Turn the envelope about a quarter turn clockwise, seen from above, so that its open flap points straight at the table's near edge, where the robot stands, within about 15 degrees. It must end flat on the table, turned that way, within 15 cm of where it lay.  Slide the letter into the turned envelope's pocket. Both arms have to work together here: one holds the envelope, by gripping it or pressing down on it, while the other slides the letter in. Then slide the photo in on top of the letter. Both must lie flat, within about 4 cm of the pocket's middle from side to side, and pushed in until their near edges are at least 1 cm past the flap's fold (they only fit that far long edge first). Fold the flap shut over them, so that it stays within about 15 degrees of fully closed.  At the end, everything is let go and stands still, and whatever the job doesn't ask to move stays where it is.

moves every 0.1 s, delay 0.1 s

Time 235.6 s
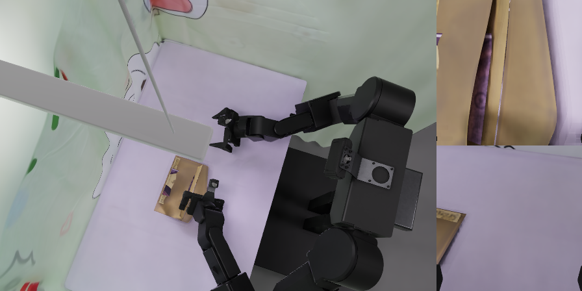C574 R493806350414551509510500599096e599805380 L482825296471582549589541483099e516772199

L493498502
L493497502
L493497502
L496498501
L496497501
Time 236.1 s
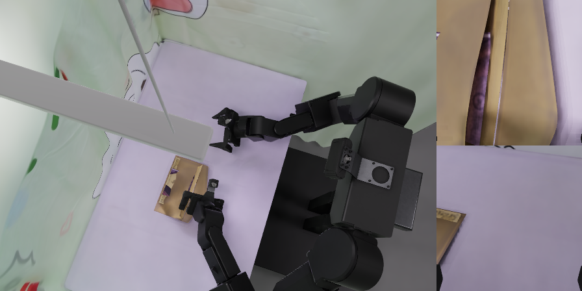C574 R493806350414551509510500599096e599805380 L481826296471583548589541483099e516772200

L496497501
L497497501
hold
hold
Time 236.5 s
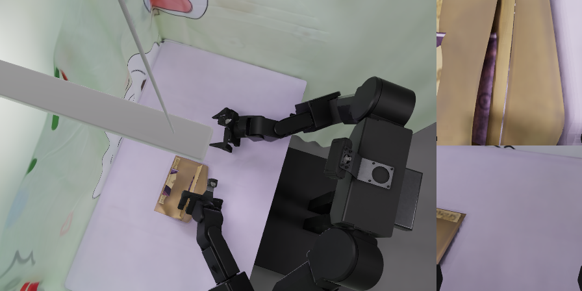C574 R493806350414551509510500599096e599805380 L481825296471582548589542483099e516772200

hold
L497500501
L495499503
L491499505
L489500506500502500500
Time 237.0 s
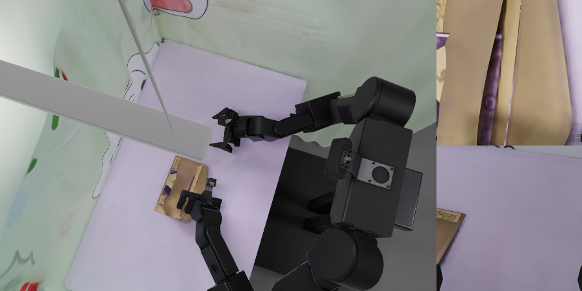C574 R493806350414551509510500599096e599805380 L479825297470582549589542483099e515772201

L488498505
L487495503
L490492503
L492489503
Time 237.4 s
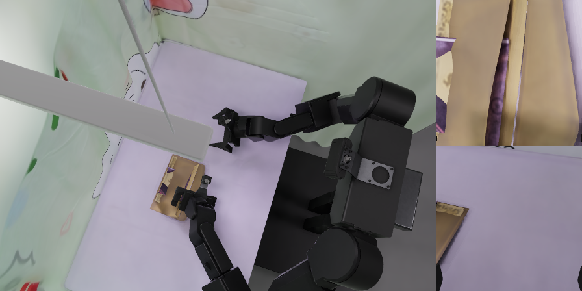C574 R493806350414551509510500599096e599805380 L474823299471582549588542481099e512771203

L491488503
L488487503
L486489504
L485489505
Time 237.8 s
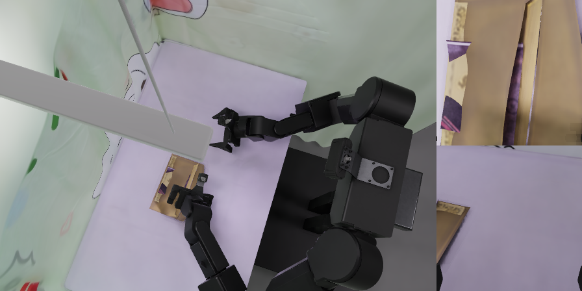C574 R493806350414551509510500599096e599805380 L471820300472583549588542480099e510769205

L484491505
L483493505
L483495504
L485496504
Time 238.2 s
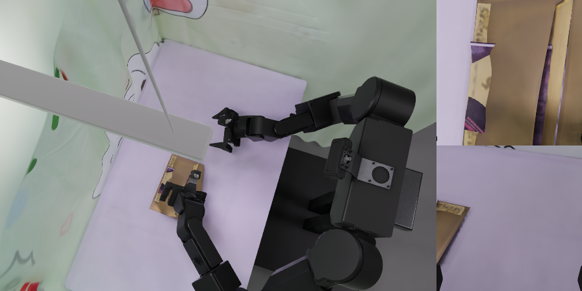C574 R493806350414551509510500599096e599805380 L465818302471583548588542480099e507767208

L489497503
L491498503
L492499502
L491498502
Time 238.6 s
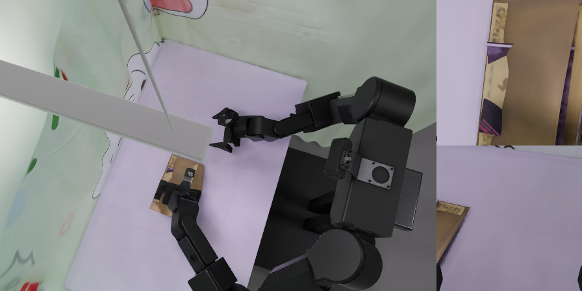C574 R493806350414551509510500599096e599805380 L461817304471583549589542481099e505766210

L491498502
L494498502
L494499502
L493499502
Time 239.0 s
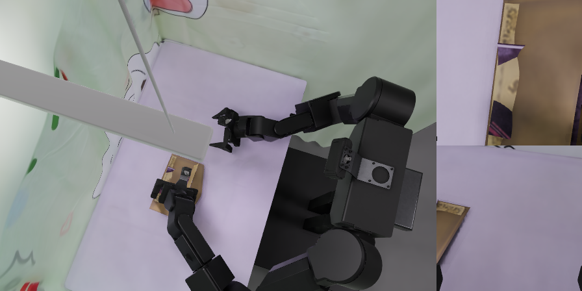C574 R493806350414551509510500599096e599805380 L459817304472582549589542481099e504765212

L493499501
L496499500
hold
hold
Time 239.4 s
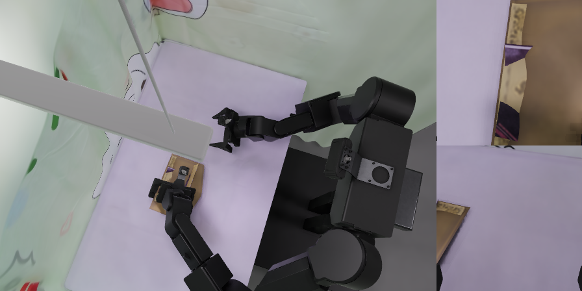C574 R493806350414551509510500599096e599805380 L458816305471582549589542481099e503765212

hold
L507499497500501501500
L513498496501501502500
L526494493502502505500
L537495488501503506500
L543496486501504506500
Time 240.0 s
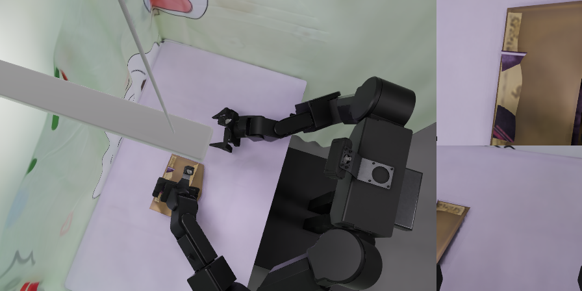C574 R493806350414551509510500599096e599805380 L465815303467580550586547480099e506767208

L541491490503504507500
L537495492504503508500
L533503491503502510500
L527510493503502508500
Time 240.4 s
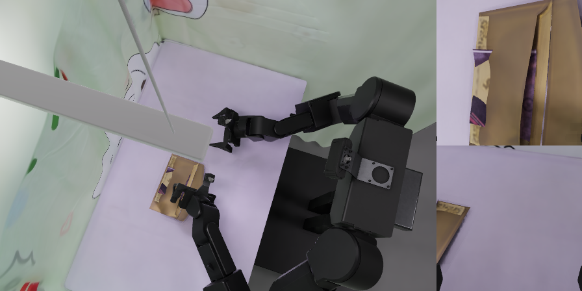C574 R493806350414551509510500599096e599805380 L475815300457574552578560480099e514770200

L523513496503502506500
L511514496501501503500
L509516498
L499513498
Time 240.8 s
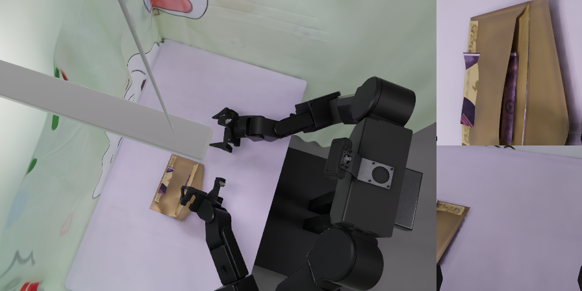C574 R493806350414551509510500599096e599805380 L480819300454569556573565481099e518773198

L495512499
L492510499
L492505503
L491503505
